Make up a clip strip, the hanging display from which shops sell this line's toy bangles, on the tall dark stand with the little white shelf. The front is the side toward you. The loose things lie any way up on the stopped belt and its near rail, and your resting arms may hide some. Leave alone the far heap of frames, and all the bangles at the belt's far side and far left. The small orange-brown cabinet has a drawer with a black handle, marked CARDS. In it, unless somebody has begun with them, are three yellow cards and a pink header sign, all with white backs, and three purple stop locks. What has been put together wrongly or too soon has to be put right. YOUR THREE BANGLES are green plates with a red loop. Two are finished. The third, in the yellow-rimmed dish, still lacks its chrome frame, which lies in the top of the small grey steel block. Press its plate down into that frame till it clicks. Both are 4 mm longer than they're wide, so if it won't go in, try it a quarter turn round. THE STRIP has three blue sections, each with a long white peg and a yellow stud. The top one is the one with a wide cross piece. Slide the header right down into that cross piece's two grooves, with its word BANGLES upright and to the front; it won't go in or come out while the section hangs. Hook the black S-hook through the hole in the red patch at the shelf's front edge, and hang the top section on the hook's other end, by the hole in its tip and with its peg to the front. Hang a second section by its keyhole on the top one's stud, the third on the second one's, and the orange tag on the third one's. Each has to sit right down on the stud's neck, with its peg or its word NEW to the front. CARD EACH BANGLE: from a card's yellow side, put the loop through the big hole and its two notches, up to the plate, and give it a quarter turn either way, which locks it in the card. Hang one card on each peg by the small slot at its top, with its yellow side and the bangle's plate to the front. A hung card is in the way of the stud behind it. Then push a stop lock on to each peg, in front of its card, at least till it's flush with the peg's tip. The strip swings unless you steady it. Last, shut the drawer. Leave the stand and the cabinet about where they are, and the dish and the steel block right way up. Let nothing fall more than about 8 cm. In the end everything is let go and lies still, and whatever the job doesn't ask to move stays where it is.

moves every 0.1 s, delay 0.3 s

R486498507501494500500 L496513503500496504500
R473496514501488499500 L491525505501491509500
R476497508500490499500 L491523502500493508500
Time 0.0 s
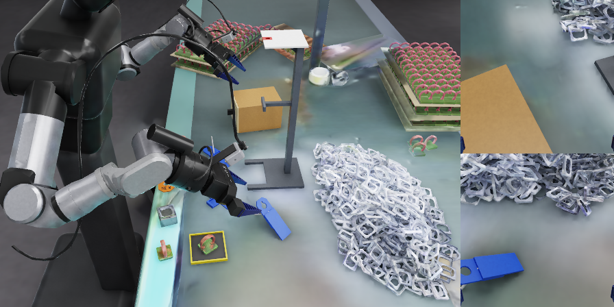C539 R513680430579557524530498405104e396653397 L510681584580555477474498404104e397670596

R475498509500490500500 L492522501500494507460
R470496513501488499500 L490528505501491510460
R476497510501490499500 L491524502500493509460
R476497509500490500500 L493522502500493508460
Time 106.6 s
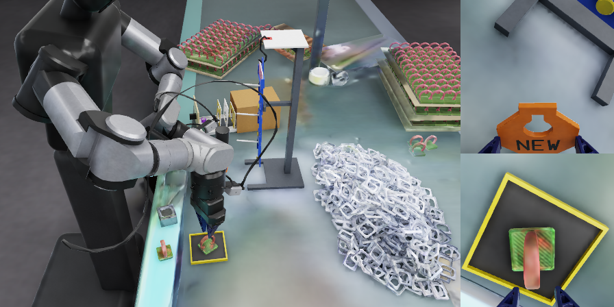C539 R482724436500600500560500420027e445620400 L494726511572567517549468419053e446659562

L523497502512512490490
L523498502512512490490
L521497500510511491490
L517498500509509493490
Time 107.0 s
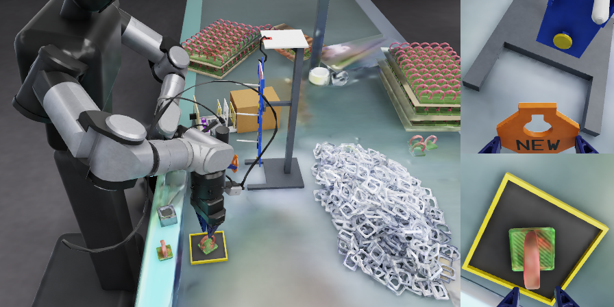C539 R482724436500600500560500420027e445620400 L504725513584553514529479407053e448657561

L514498499507507494490e496505503
L508499498503504497490e494507504
L505501500502503498490
L508498500504504497490
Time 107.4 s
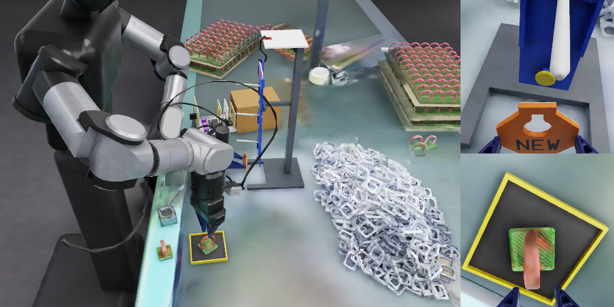C539 R482724436500600500560500420027e445620400 L512723513591540509514491401053e449656561

L507500500504504497490
L507499499503504497490
L506499499503503498490e496505504
L506498499503503498490e495506505
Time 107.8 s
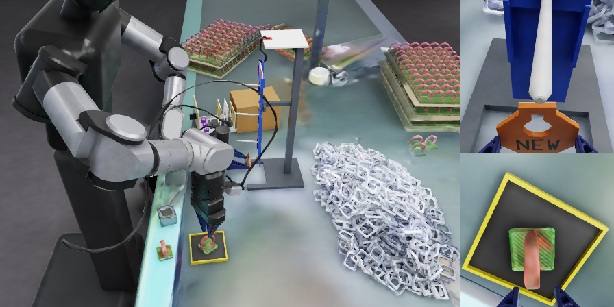C539 R482724436500600500560500420027e445620400 L514724514593537507509495401053e448657562

L505501501502502498490
L504500500
hold
L499500497
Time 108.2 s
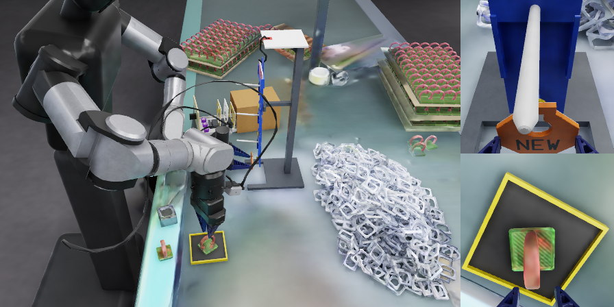C539 R482724436500600500560500420027e445620400 L517723514594533505505499400053e447658563

L499500497
L500500497
L500500497
L500499498
hold
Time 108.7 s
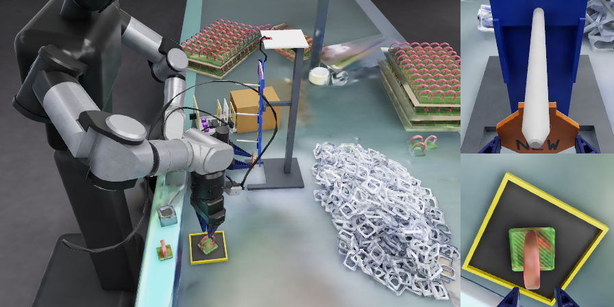C539 R482724436500600500560500420027e445620400 L517724515594533504505500400053e446658563

hold
hold
hold
L503501500500500501490
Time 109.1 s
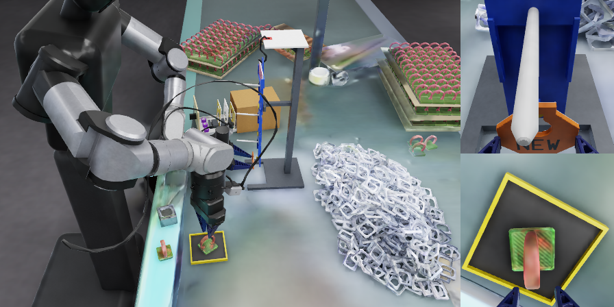C539 R482724436500600500560500420027e445620400 L517723514594533504504500400053e447658563

L506501501
L507500502500500501490
L506500503
L506500503
L505501503
L505500503
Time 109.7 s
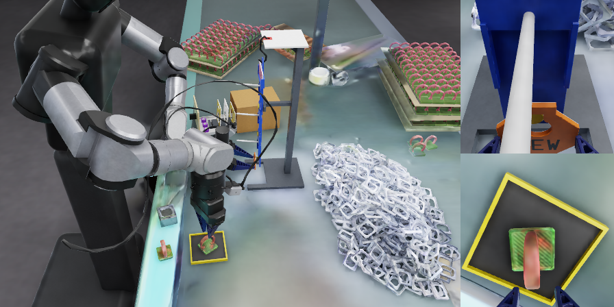C539 R482724436500600500560500420027e445620400 L519724514594534503504499400053e447658563

L506500502
L505500502e497503502
L502500502e497504503
L500502503
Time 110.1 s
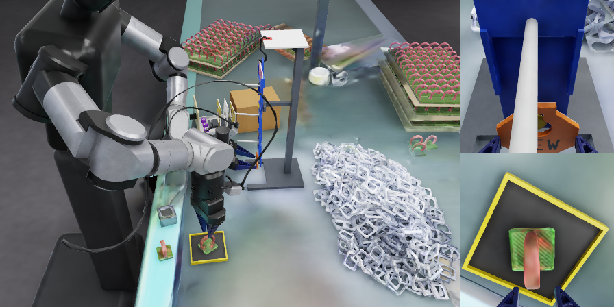C539 R482724436500600500560500420027e445620400 L521724514594534503504499400053e447658563

L501501502
L500500502
hold
hold
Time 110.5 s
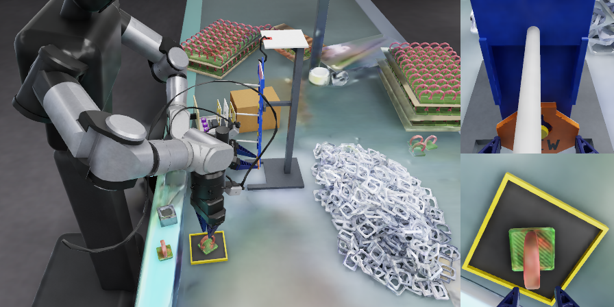C539 R482724436500600500560500420027e445620400 L522724514594534504504499400053e447658563

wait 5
L501502500
L501504500
L500506499
L499506498
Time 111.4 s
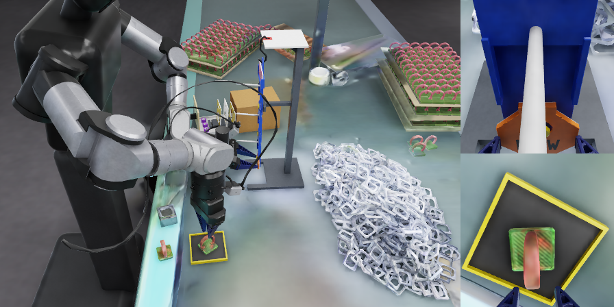C539 R482724436500600500560500420027e445620400 L522724515594534504504500400053e447658563

L499506498
L499506498
L499504498
L499502498
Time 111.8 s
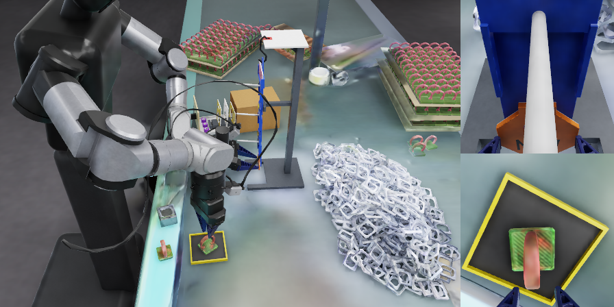C539 R482724436500600500560500420027e445620400 L522726515594534504505499400053e446659562

L498501497
L498501497
L498502498
L499502498
